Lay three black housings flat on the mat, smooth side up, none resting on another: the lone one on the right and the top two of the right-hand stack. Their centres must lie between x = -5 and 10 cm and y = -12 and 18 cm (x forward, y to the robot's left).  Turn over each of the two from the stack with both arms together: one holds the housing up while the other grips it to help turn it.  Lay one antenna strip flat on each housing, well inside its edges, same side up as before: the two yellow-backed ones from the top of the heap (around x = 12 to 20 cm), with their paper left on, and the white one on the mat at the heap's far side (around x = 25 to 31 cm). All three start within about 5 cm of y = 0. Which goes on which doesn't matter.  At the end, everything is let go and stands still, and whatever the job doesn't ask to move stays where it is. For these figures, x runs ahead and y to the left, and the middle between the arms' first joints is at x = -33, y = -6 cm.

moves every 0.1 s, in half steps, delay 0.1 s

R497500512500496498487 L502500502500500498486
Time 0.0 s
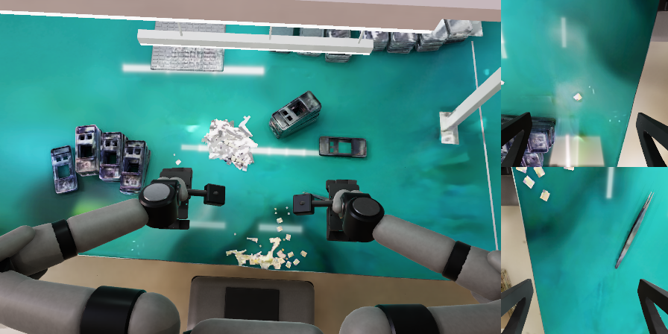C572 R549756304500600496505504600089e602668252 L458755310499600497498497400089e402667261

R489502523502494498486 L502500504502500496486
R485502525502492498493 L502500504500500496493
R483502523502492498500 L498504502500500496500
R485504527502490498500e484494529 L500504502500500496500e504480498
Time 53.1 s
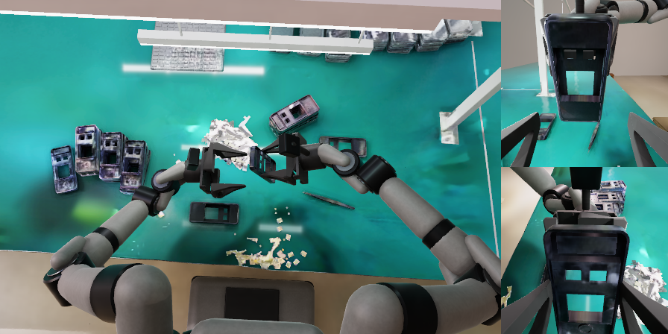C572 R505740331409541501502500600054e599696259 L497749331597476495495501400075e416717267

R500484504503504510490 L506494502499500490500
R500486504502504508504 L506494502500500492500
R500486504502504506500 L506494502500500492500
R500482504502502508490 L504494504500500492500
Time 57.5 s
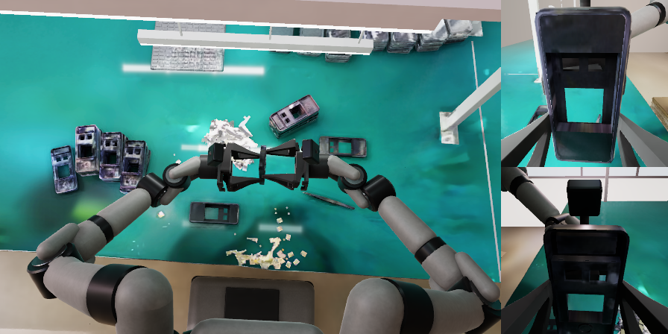C572 R506737331400502505505501600054e597708254 L507745330600499496496500400054e412705270

R496496498504500532500 L492500496502500530490
R498496500501500522490 L492500498501500522490
R496494500503498516490 L496500496501500514490
R496498498500498508522
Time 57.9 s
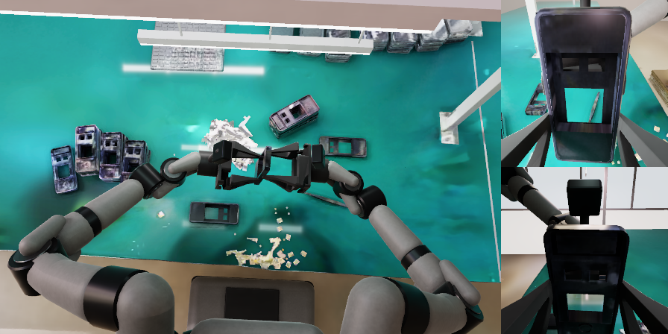C572 R507738330401484505505501600054e593716252 L506745330598517496496500400054e409696271

R496494498500500504523 L498500496
R496496498500500502516 L496502498
L494500502
L496500502
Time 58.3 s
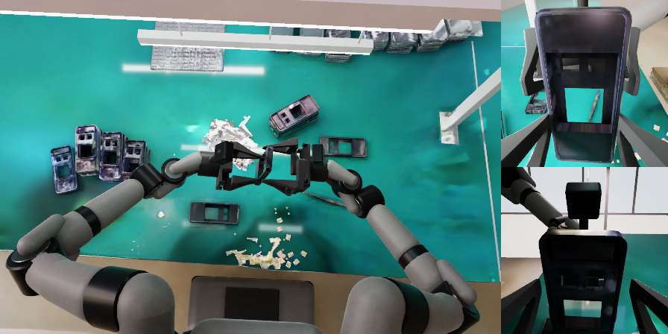C572 R506737330402482504504500600075e592717252 L506745329598518496495501400054e408695271

L496500502
hold
R508502500 L492500500
R518504499 L488498501
R526506499500500498500 L484500501500500502490
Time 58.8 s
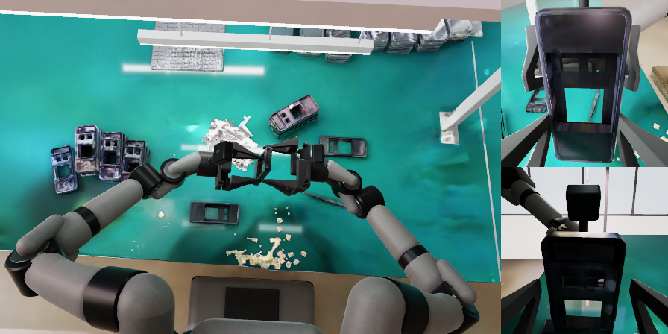C572 R507736330402480504504500600075e592717252 L505746330598519496496501400054e408695270

R534512502500500494500 L482500499500502504490
R538514502500500492500 L482500501500502506490
R534512502500500494500 L482500503500502506490
R532512504502500492500 L486504501501502510490
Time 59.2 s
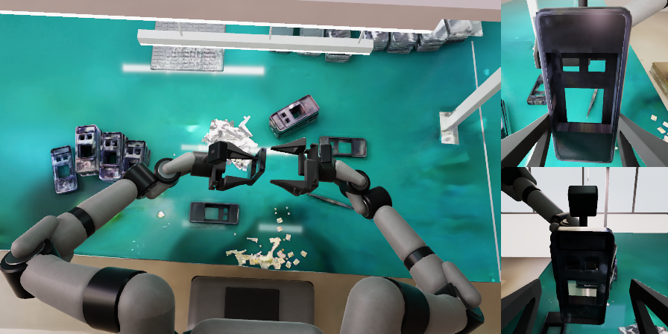C572 R512738331402482504504500600075e593716251 L502746330597522496495501400054e407693270

R532516508501500488500 L486512501501500514490
R532518508499500484500 L486510503503500514490
R532518508499500484500 L486514501501500514490
R528514508499500484500 L488512503501500514490
